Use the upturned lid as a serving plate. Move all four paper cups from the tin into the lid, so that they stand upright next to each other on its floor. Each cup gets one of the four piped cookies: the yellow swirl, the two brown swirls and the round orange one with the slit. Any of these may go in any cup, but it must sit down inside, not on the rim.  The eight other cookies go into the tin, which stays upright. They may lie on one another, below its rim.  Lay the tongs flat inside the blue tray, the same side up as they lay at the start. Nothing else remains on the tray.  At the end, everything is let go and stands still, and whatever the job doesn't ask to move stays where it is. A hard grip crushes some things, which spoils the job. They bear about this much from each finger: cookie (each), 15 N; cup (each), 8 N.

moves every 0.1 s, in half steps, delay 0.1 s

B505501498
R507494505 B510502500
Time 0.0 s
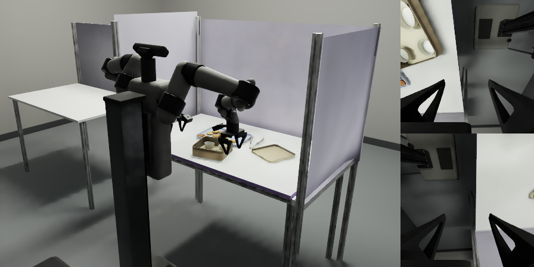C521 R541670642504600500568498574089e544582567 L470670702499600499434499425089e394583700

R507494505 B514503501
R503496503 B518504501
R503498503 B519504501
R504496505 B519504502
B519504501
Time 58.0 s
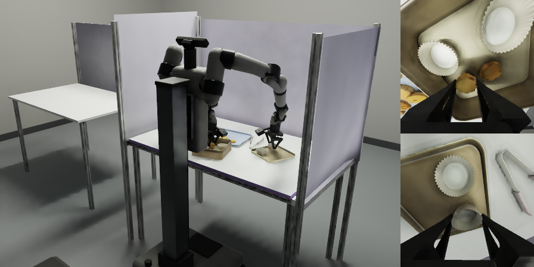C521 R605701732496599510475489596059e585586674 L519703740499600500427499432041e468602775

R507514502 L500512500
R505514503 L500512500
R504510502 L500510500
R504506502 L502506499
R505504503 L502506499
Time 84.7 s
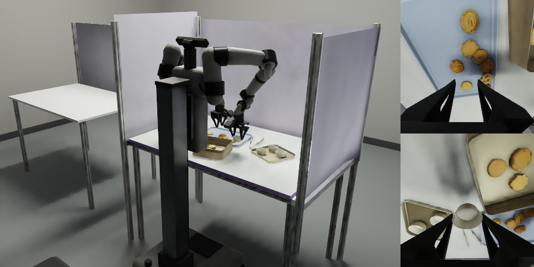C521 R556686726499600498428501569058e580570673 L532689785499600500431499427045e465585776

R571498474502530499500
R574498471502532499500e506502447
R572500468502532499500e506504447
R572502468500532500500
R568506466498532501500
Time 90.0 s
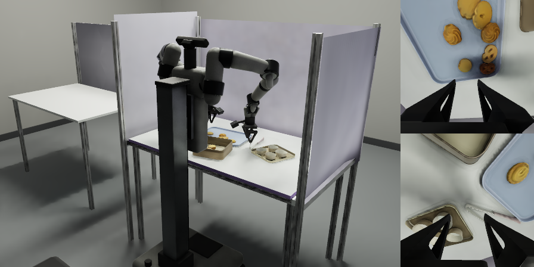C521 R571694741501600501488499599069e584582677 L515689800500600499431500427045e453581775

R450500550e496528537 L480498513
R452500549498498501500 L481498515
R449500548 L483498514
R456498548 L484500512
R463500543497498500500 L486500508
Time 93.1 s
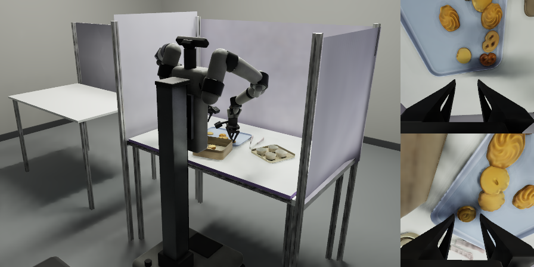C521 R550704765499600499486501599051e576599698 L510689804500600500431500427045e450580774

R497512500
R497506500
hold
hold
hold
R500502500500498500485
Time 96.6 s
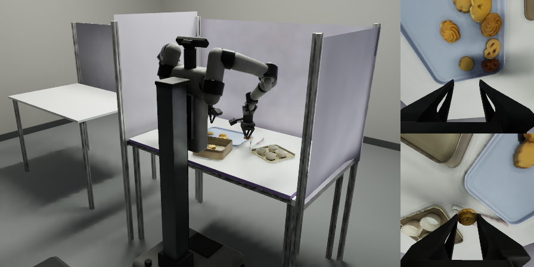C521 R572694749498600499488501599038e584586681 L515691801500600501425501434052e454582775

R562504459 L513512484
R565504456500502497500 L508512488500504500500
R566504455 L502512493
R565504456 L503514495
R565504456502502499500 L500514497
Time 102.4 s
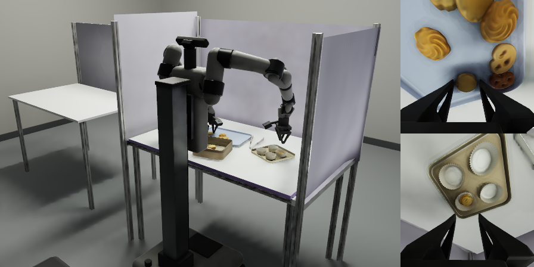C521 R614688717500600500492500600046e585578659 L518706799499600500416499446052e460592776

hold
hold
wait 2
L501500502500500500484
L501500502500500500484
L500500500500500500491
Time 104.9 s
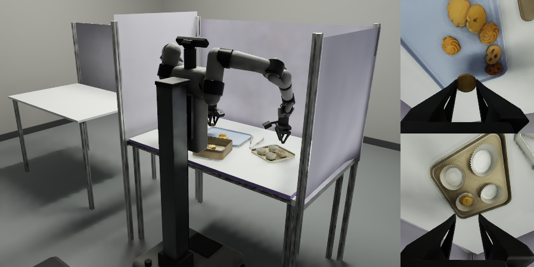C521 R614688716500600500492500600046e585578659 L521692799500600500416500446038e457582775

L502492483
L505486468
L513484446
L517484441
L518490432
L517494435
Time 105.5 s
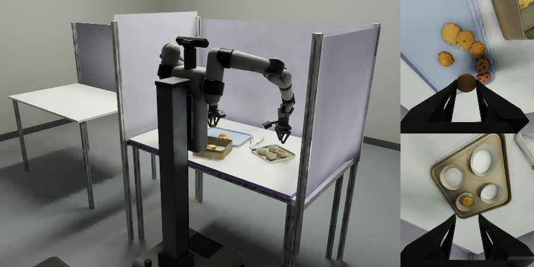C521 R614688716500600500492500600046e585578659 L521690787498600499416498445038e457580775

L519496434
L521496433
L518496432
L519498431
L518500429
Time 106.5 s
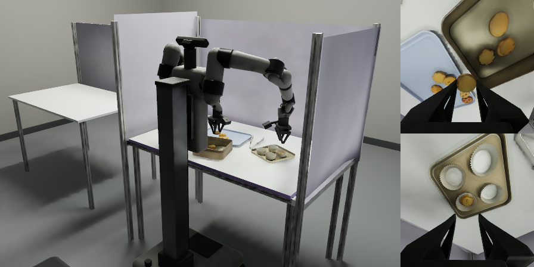C521 R614688716500600500492500600046e585578659 L527689753498600500416499445038e467586775

L518510427e531558501
L522510429501500494500
L522516441
L519522449
L513534474
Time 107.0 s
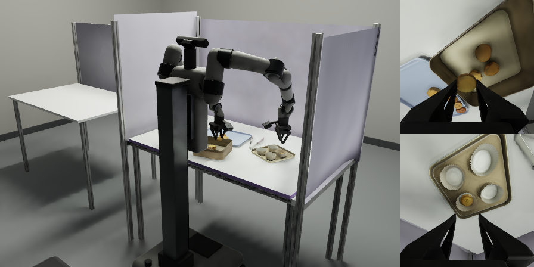C521 R614688716500600500492500600046e585578659 L529693737498600500416499445038e474598775

L511540494
L510536503
L507530502
L509524498
L507520499
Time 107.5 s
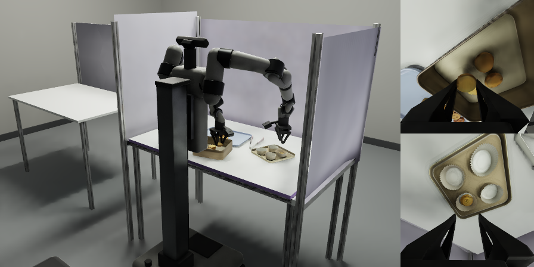C521 R614688716500600500492500600046e585578659 L530700735498600500417499445038e476605773

L507518499
L507516502
L507514502
L507512502
L507512499
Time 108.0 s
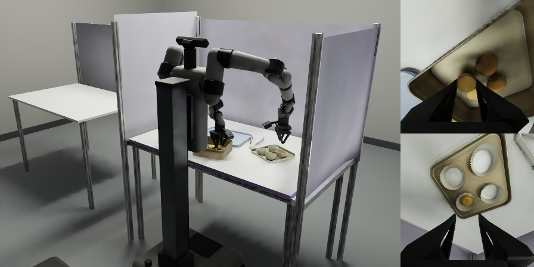C521 R614688716500600500492500600046e585578659 L529704735498600500417499445038e476607773

L508512501
L508510501
L507506502
L507502502
L507502502
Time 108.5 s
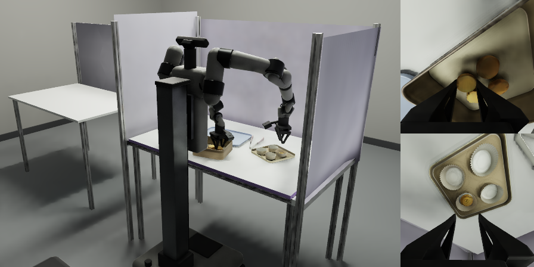C521 R614688716500600500492500600046e585578659 L530705735498600500417499445038e476609773

L507502502
L507502502
L504502502
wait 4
R500500500500500500508 L500500500500500500507
R500500500501502502508 L500500500498500501507
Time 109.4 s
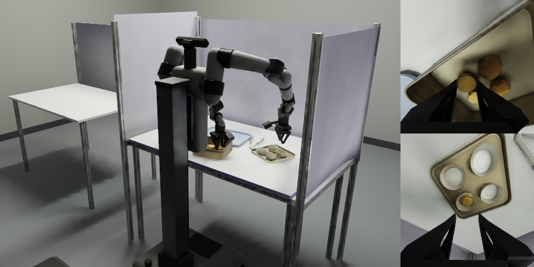C521 R614688716500600500492500600047e585578659 L530705735500600500416500445039e477609773

R500500500501500502505 L500490500498500501505
L500478500
L498468501
L498466501
L499466506
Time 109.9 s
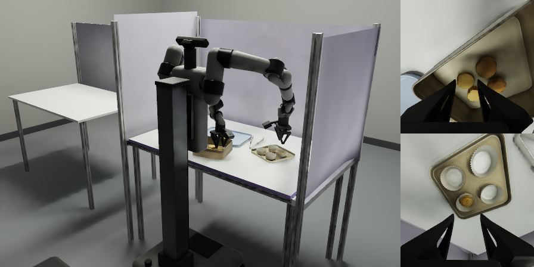C521 R614687716499600500492500600053e585578658 L530702734500600499416500446044e477607773

L502464506
L502464503
L501466504
L500470503
L497474502
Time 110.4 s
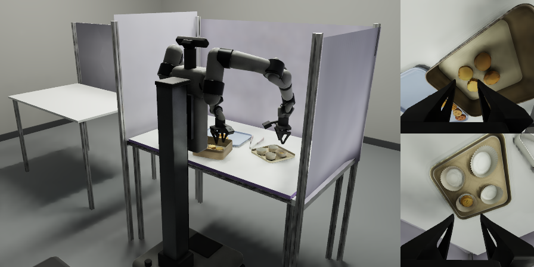C521 R613687716499600500491500600053e585578659 L530695734500600500416500446044e476602774

R477502516500502500500 L494478502
R452504533 L491482502
R435506544 L488482502
R433504548498500501500 L484482500
R438502547 L480484498
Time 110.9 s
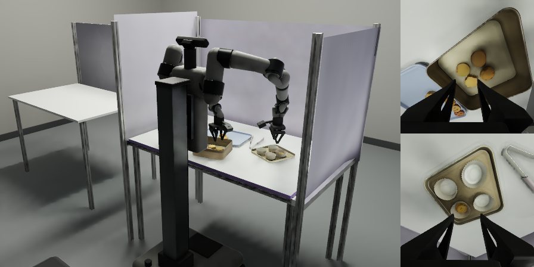C521 R606688722499600500493500600053e585578660 L528692733499600499416499446044e474600775

R436502545500502500500 L479486496
R435502544 L478490495
R432504544 L475492492e496486501
R435504544500502500500 L478494489e497490500
R434504545 L483494488
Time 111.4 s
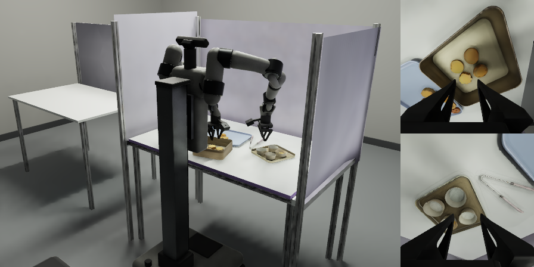C521 R591689732499600501496499600053e585579665 L523690732499600499416499445044e471599775

R433504541 L487494487
R431506542498500501500 L483498485
R431506542 L483498482
R431506542498500501500 L484498480
R427508540 L487498480e509500498
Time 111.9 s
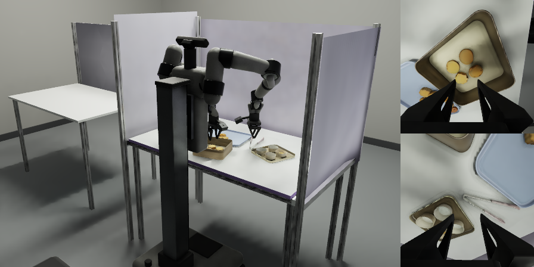C521 R577689743501600501497499600053e585581674 L521689729500600500416501446044e471600775

R427508540498502501500e497532538 L488500479e513498497
R428504544e496534539 L495498484
R428506542 L500498490
R430508540498500501500 L496498488
R431506542 L498498484
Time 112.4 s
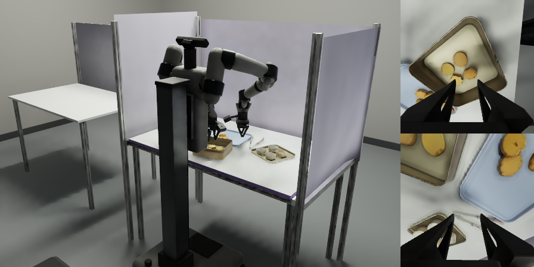C521 R562691752501600500499500600053e583588683 L518689725500600500416500445044e472601775

R431506542500502503500 L498498484e516496498
R436506541 L499496483e519492498
R434506540 L504496492
R433506541 L502498496
R434506540498502501500 L501498494
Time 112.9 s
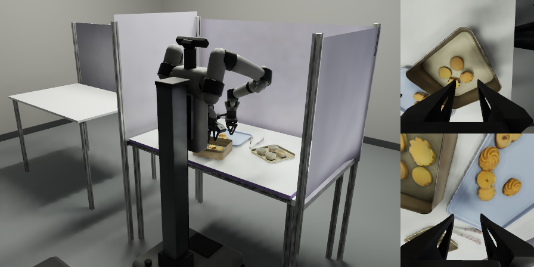C521 R546692763500600500500500600053e579594695 L518689722500600499416500446044e475603774

R439506536 L499498493e513494497
R456504525 L499500496e513488497
R464504519498502501500 L503498500
R471504518 L501498502
R471504518
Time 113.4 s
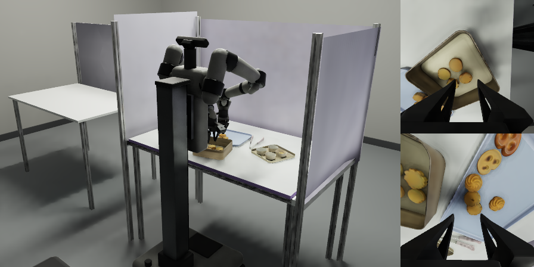C521 R536693770500600500501500600053e573598703 L518689720500600499416499445044e477603773

R471502515 L499498498
R480502511
R488500507 Le510486500
R492506503 Le512484498
R498510501 L502498503
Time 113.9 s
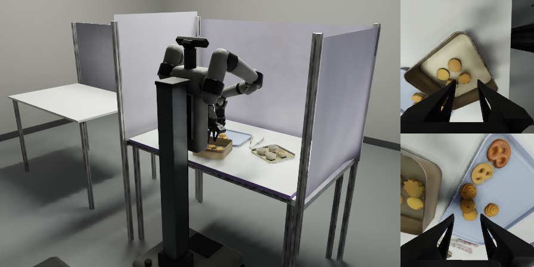C521 R531693772500600500501500600053e571600706 L518689719499600499416499445044e477602773

R497512500
R498512501 L502500499
R497512502
R497512502
R496506501
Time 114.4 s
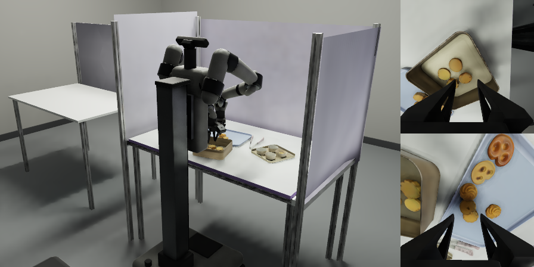C521 R532695772500600499503501600053e570601707 L518689720499600500416499445044e478601773

R494502502
R496500501
R496502501
R497500502
R495500504
hold
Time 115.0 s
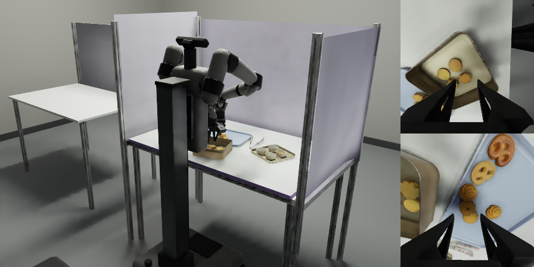C521 R531696773499600499502501600053e570602707 L518689720499600500416499445044e478601773

hold
hold
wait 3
R500516500
R501528502502502499500
R499528498
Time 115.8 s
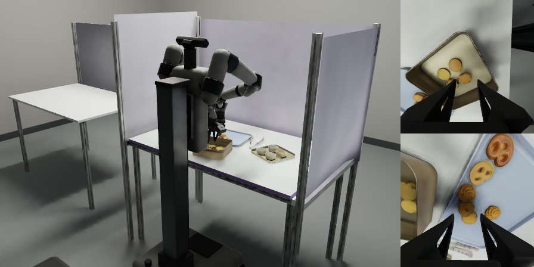C521 R532697773500600500503500600053e569603707 L518689720499600500416499445044e478601773

R495524497
R497520500
R499518498
R498516497
R496514498
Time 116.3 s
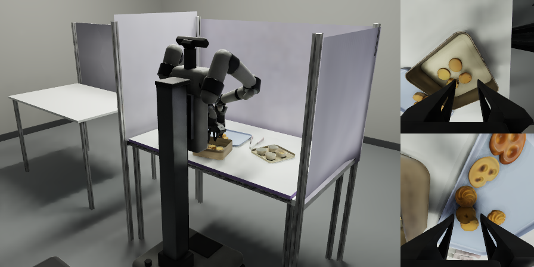C521 R532703773500600500504500600053e568607707 L518689720499600500416499445044e478601773

R497514500
R496514498
R498512497
R498506497
hold
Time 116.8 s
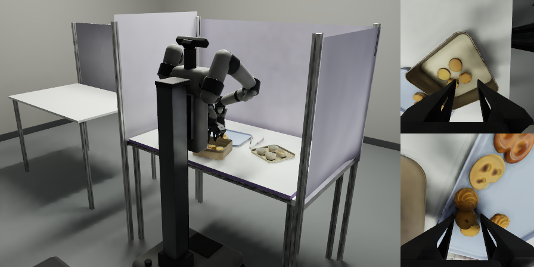C521 R532705773500600500504500600053e568608708 L518689720499600500416499445044e478601773

hold
hold
R497502500500498500485
R497500500500498500485
R500500500500500500492
hold
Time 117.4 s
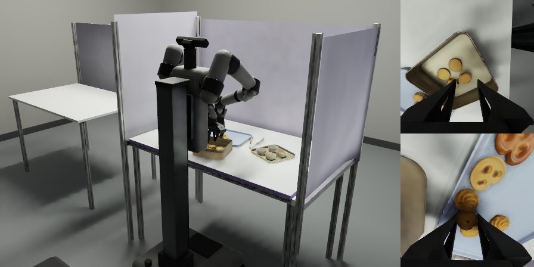C521 R531706773500600500503500600040e568608708 L518689720499600500416499445044e478601773

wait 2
R502472503
R505442506
R506426508
R516422513
R512454506
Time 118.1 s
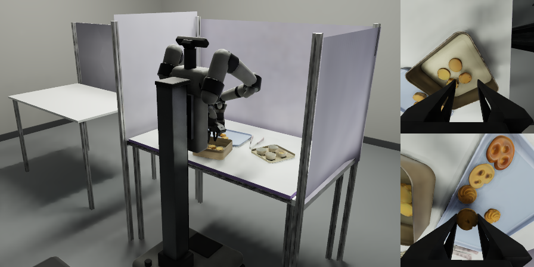C521 R531697774499600501502499600040e569604707 L518689720499600500416499445044e478601773

R507482499
R503498495
R502500493
R502500493
R502498493
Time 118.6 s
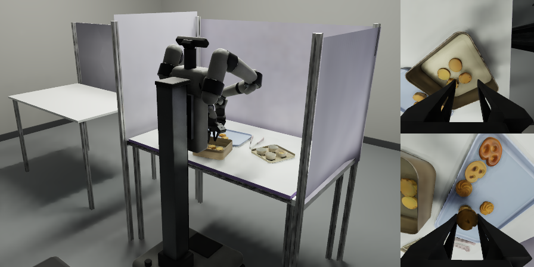C521 R532692775501600501502499600040e570600707 L518689720499600500416499445044e478601773

R502498496
hold
hold
hold
R524502486 L500500500500500500513
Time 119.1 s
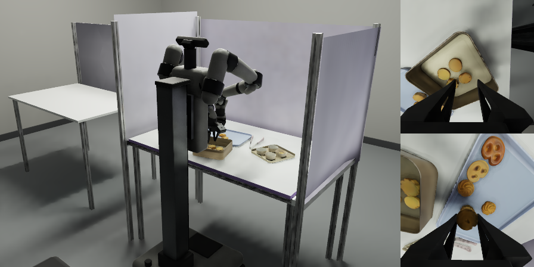C521 R532692775500600500502500600040e571600706 L518689720499600500416499445044e478601773

R549504471500500503500 L500500500500500500513
R571506464 L500500500500500500508
R576504468
R569502468
R565502469
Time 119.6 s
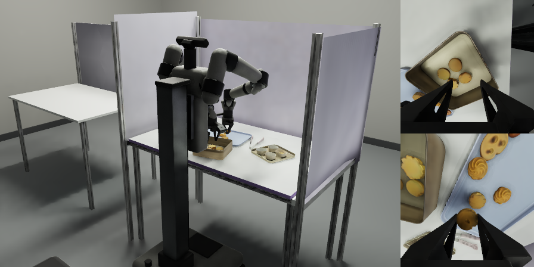C521 R544693767498600499503501600040e577597698 L518689720499600500416499445056e478600773

R565504466 L491500527
R568504467 L481500556500502500500
R566502468 L474500580
R566502468 L480498577503502500500
R565504466 L487498574
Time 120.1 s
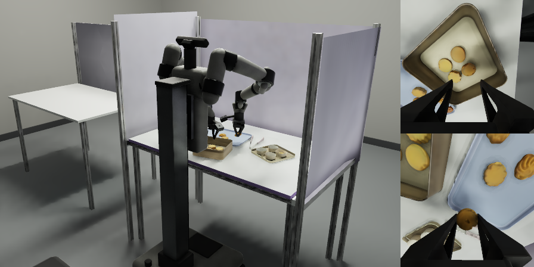C521 R559694758497600498504502600040e582593688 L516689729500600499416499446056e473589774

R566504468 L488500578503502500500
R568504469 L498500581
R569502468 L503500577501502502500
R574504467 L512500573
R572504466 L515500570501502502500
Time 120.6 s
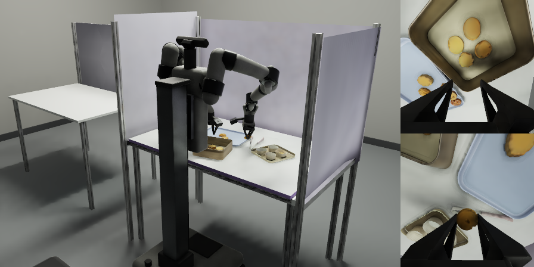C521 R573695750497600499503501600040e585590679 L516689747501600499414500448056e466576773

R569504468 L525500564
R568504469 L534500562501502502500
R569504471500500497500 L545500556
R566506468 L551500549500504500500
R564506467 L555504540
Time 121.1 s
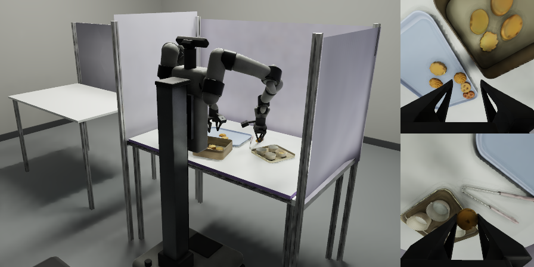C521 R588696741497600498503502600040e586588673 L523689764500600500414500449056e467574772

R563502470 L553506535500504500500
R542502482 L531508514
R533506484e503510485 L526510507e512524506
R530508486e504512486 L530512509e515528506
R535508480 L534512514498502501500
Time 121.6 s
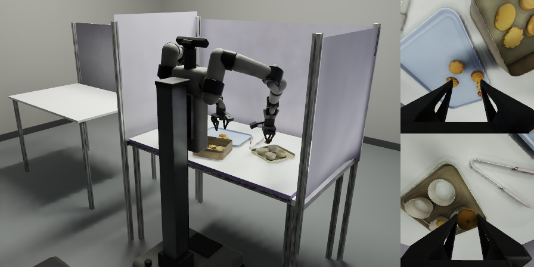C521 R600696736498600499503501600040e587587669 L534690772501600501413501450056e472577772

R528508480 L519510505
R517510486 L516512500
R513510494 L514514502
R513510494 L513516500
R510508497 L509512498
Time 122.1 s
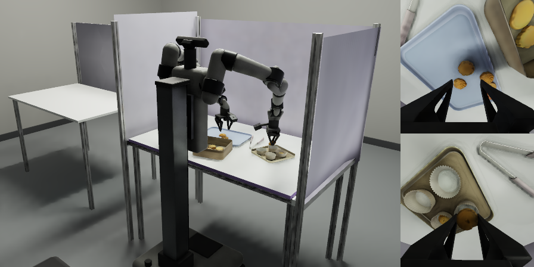C521 R604697733498600498503502600040e587588668 L539692775500600501413501451056e476581773

R506510501 L503512495
R504510502 L501514494
R501512502 L499514496
R500512503 L500514497
R501514504 L500514497
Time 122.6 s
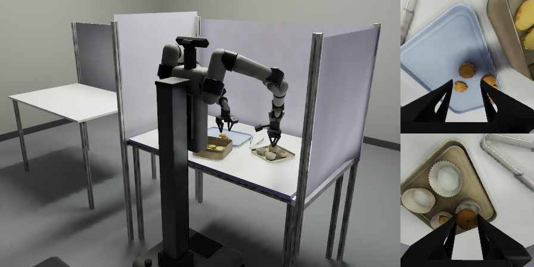C521 R606699731499600498504502600040e587589668 L540694775500600501413500451056e477583773

R499510506 L499512496
R499506506 L501508494
R502504506 L500504497
R502504506 L502504499
R499504506 L502504499
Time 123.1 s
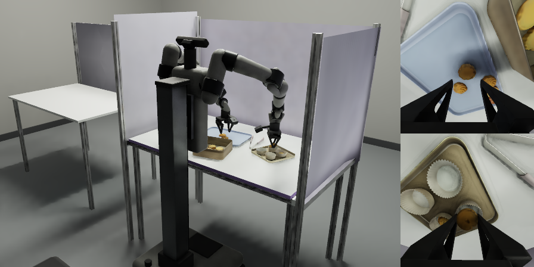C521 R606700732499600498504502600040e587590668 L540695774500600500413500451056e478584773

R498502504 L500504497
L500502497
hold
hold
hold
R500500500500500500508 L500518497
